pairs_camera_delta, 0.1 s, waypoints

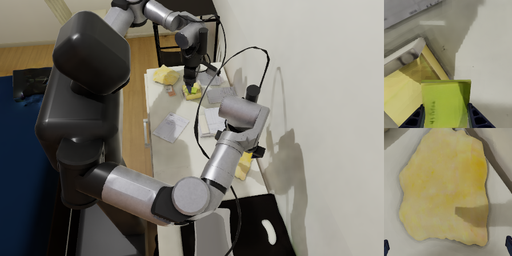R 167 82 902, 12 37 92, 90 36 -26, 103. L -2 -180 1150, 4 63 78, -24 76 -60, 40. Camera 879, 0 -60 -80

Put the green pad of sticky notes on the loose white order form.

R: position x=+1 y=+0 z=+1 rotation rx=-0.2 ry=+0.4 rz=+0.5 grip=+1 | L: position x=+0 y=-2 z=-5 rotation rx=+0.0 ry=+0.8 rz=+0.2 grip=-12
